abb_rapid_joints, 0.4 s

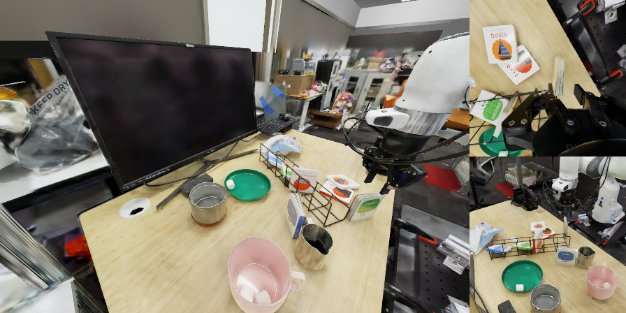R joints 5 -28 -13 -172 -8 145 -56, 303 -27 142, -1 0 -100, -81 59 1, 45. Camera 356 515 444, 58 -63 -51, -73 -68 1
MoveAbsJ [4.9,-28.0,-12.7,-171.8,-8.3,144.7,-55.8], vmax, fine, tool0;
g_MoveTo 45.0;

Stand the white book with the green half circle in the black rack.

MoveAbsJ [4.3,-28.6,-13.5,-172.7,-9.2,145.6,-57.8], vmax, fine, tool0;
g_MoveTo 44.5;
